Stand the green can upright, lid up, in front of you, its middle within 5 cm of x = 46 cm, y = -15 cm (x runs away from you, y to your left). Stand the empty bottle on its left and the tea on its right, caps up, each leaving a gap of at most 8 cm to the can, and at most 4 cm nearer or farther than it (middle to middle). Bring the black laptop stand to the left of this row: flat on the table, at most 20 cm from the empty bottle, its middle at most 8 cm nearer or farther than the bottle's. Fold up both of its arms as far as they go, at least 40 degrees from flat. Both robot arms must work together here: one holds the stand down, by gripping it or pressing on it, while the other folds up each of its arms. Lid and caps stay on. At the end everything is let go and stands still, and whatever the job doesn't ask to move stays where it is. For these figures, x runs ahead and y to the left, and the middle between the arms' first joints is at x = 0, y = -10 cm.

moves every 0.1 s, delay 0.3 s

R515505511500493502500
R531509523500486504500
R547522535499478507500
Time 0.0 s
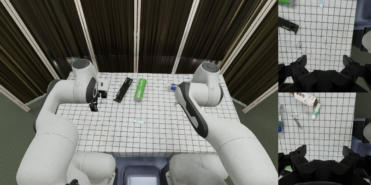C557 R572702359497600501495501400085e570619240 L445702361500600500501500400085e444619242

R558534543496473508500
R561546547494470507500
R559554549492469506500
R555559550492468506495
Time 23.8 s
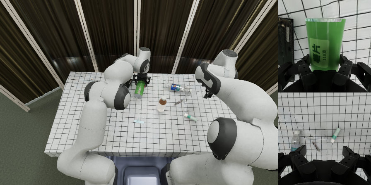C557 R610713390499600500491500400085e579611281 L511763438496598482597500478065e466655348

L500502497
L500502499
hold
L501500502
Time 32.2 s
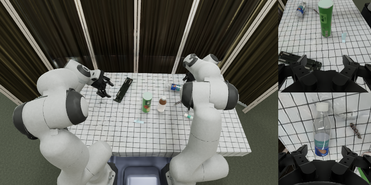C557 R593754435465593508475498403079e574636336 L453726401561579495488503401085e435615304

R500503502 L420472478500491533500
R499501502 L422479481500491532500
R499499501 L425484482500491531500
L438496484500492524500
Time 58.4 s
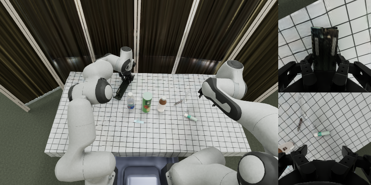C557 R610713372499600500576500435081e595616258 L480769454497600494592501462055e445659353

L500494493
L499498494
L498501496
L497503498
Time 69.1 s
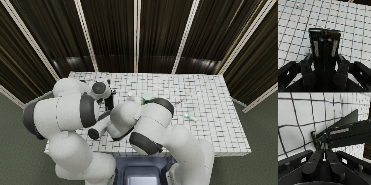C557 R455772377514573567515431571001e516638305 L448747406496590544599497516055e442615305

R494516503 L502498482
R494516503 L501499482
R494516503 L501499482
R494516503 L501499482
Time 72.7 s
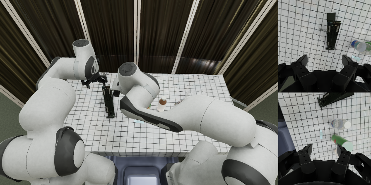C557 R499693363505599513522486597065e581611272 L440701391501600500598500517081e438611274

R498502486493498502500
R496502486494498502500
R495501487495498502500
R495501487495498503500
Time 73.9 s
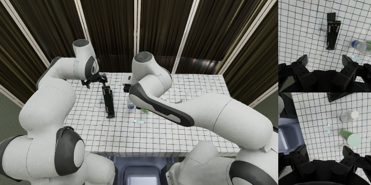C557 R507690359501600499521500598085e586612270 L440701391501600500598500517081e438611274

hold
hold
hold
hold
hold
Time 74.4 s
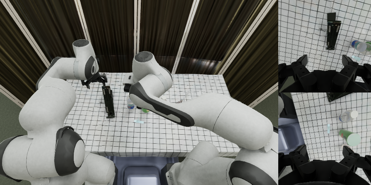C557 R507690360501600500521500598085e586612270 L440701391501600500598500517081e438611274

hold
hold
hold
hold
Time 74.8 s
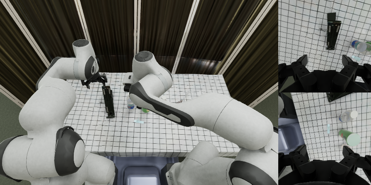C557 R507689360501600500521500598085e586612270 L440701391501600500598500517081e438611274

hold
hold
hold
hold
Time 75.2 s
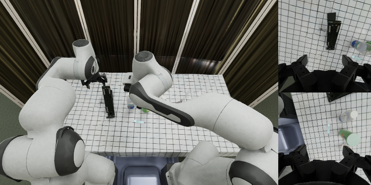C557 R507689360501600500521500598085e586612270 L440701391501600500598500517081e438611274

hold
hold
hold
hold
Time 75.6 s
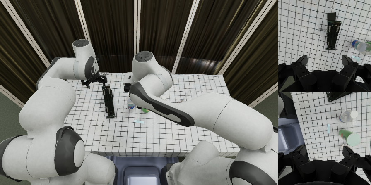C557 R507689360501600500521500598085e586612270 L440701391501600500598500517081e438611274

done
